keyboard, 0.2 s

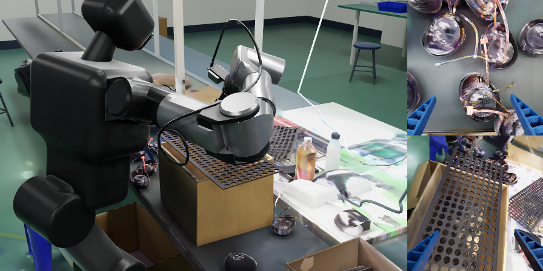R 65 477 1309, -24 71 66, 73 -31 60, 100. L -222 759 1664, 40 90 19, 48 -3 -88, 100. Camera 844, 0 38 92, 100 0 0

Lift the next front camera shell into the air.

L> a14 r2 s16 k1 j4
